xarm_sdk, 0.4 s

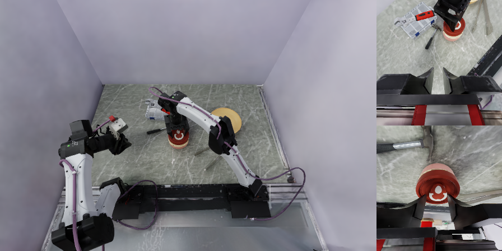R 292 38 82, 3 2 -100, 21 -98 -1, 61. L 197 260 190, 55 -61 -58, -74 -67 0, 24. Camera -122 8 857, 52 -3 -85, -2 -100 2
right.set_servo_cartesian([292.4, 37.7, 82.4, -179.4, -1.7, 11.9])
right.set_gripper_position(594)
left.set_servo_cartesian([197.0, 259.6, 189.6, 179.6, -54.7, -47.5])
left.set_gripper_position(240)

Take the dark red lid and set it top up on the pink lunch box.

right.set_servo_cartesian([288.2, 36.3, 103.3, -179.2, -2.7, 12.1])
right.set_gripper_position(587)
left.set_servo_cartesian([197.1, 259.6, 189.7, 179.7, -54.7, -47.6])
left.set_gripper_position(243)
